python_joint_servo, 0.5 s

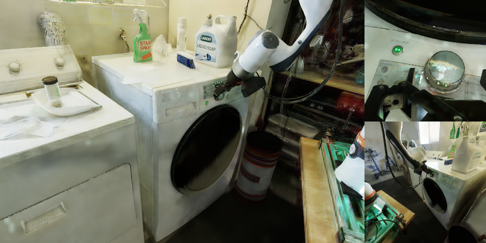R joints -34 12 6 -131 -115 174 104, 542 -220 -66, 50 -35 -79, 38 91 -16, 88. Camera 322 719 291, 35 -80 -48, -90 -43 5
arm.servo_j([-0.590, 0.217, 0.111, -2.286, -1.999, 3.042, 1.812])
arm.gripper.move(0.088)

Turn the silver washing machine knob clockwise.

arm.servo_j([-0.586, -0.002, 0.108, -2.471, -1.758, 3.049, 1.563])
